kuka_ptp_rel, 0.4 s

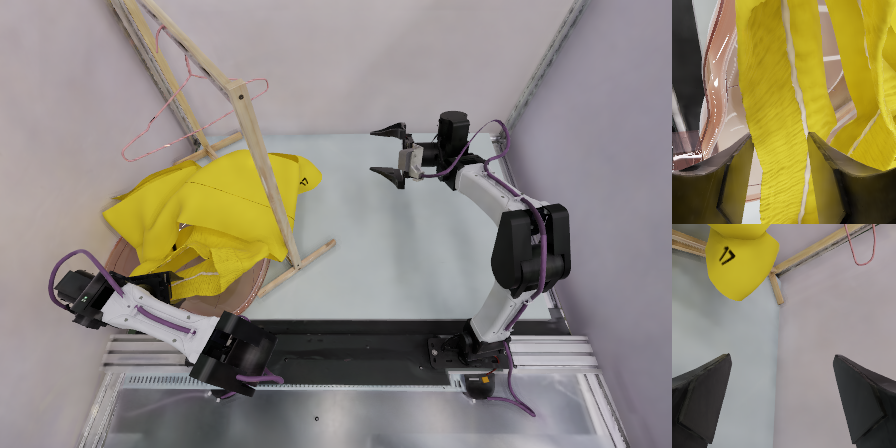R joints 10 104 79 5 -75 -76, 435 -72 272, 8 99 -8, 55 3 83, 85. L joints 70 49 46 -70 20 -33, 116 405 152, 43 15 -89, 88 14 45, 44. Camera -121 3 852, 51 3 -86, 1 -100 -3

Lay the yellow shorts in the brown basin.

R: GRIP(84.4)
L: PTP_REL {A1 4.67, A2 3.01, A3 14.20, A4 -6.98, A5 11.71, A6 1.19}
L: GRIP(51.6)
